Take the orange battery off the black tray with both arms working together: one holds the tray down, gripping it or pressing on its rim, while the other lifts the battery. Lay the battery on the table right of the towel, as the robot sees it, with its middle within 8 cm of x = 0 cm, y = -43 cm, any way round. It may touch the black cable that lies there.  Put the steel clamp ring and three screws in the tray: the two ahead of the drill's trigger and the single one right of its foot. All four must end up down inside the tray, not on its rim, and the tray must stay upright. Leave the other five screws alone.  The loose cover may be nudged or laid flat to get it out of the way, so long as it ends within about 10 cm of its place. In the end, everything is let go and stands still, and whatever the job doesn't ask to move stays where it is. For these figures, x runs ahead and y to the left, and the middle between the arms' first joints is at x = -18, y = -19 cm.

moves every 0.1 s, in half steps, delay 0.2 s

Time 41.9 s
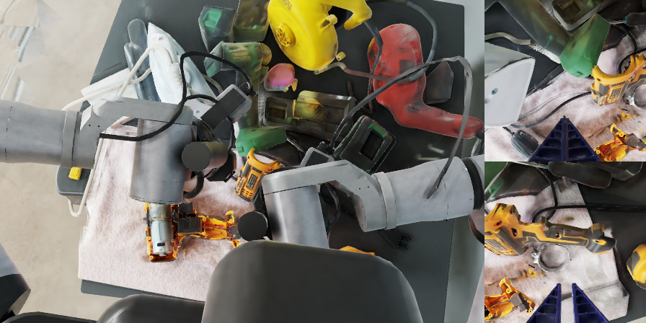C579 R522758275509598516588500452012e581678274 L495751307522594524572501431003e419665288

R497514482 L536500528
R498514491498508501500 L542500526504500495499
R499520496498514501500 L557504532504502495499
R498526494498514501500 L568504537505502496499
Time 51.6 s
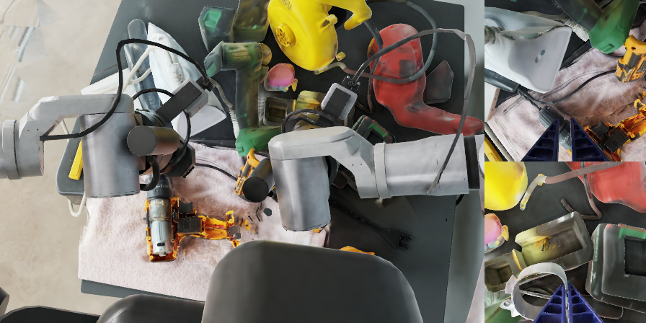C579 R540760318526581553589501455005e580670277 L475746305522595523573500431013e401660275

R522510533506494495500 L484496499
R517514522505492496500e516514491 L490498500
R512522516502490499500e517518490
R514522512500492500500
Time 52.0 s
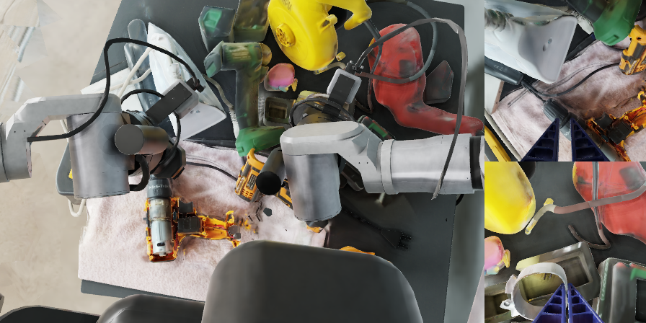C579 R543762325525577558592500462005e581671276 L472746304522595523573500432013e399659274

R511514514503492500500
R510512510502494499500
R510510507502496499500
R508508507502496499500
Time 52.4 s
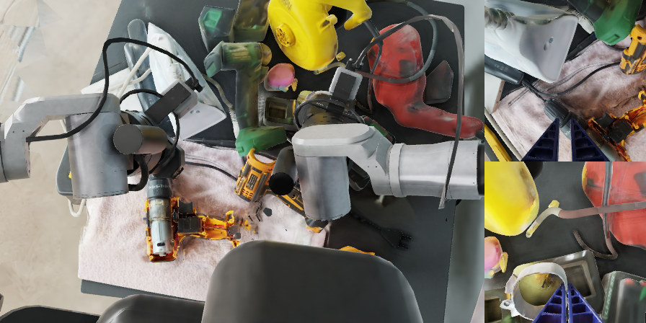C579 R545766327521577560594500467005e584673275 L472746304522595523573500432013e399659274

R509508506
R508506507500496500500
R506508508e511510492
R506506505502498499500e510512490
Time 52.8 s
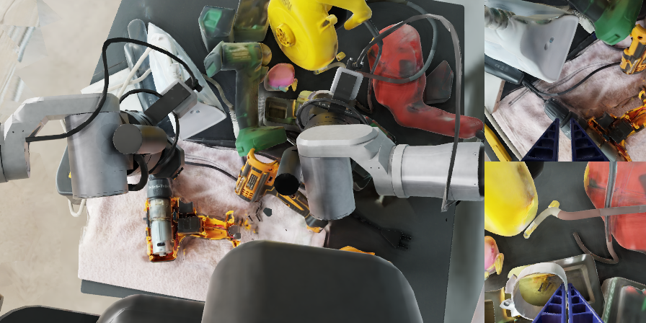C579 R545768328519577561596500471005e584674274 L472746304521595523573500432013e399659273

R505502504
R504498502
R504496502
R502498503
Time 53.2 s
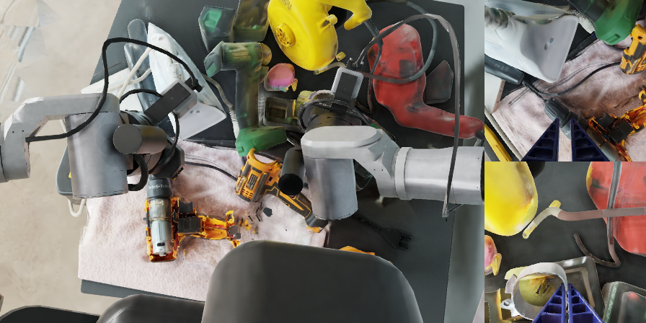C579 R546769329518577562596500472005e585676273 L472746304521595523573500432013e399659273

R501498502
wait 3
R501504502
R500510503
R500512503
R496514501
R498516501
R497514500
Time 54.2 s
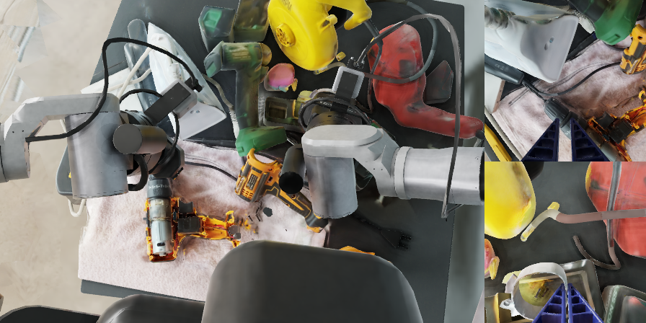C579 R546771330519576562596500471005e585677273 L472746304521595523573500432013e399659273

R500514500
R497514500
R497514500
R496514498e500514493
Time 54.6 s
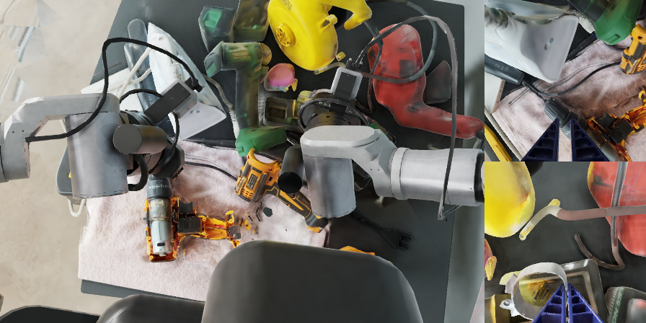C579 R546773330519576562596500471005e584678273 L472746304521595523573500432013e399659273

R498514494497500502500e504514492
R498512491
R498508491496500501500
R500508490496500501500
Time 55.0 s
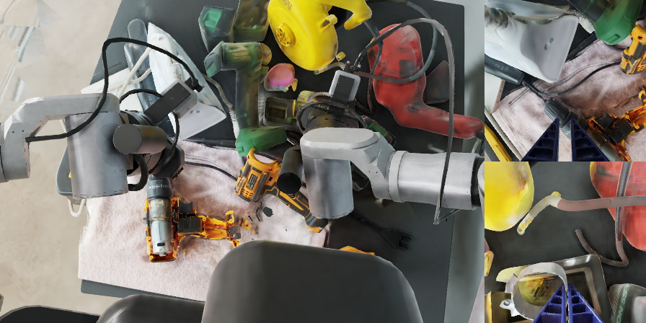C579 R546775329518577561596500472005e584680272 L472746304521595523573500432013e399659273

R498506491496500501500
R498510491490500503500
R500512493484502505500
R501506502491502504500
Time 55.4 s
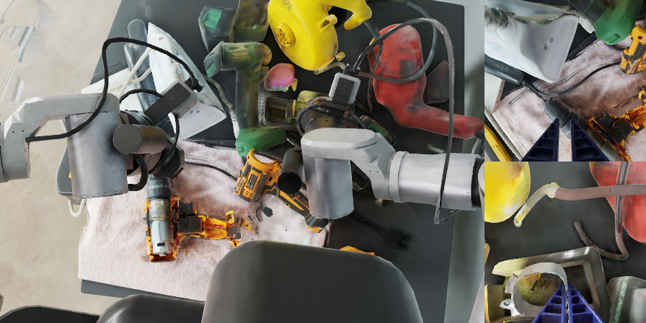C579 R545778326517582555596500472005e584680272 L472746304521595523573500432013e399659273

R501506504486502505500
R500510500478504507500
R502506509479506508500
R500508507479506508500
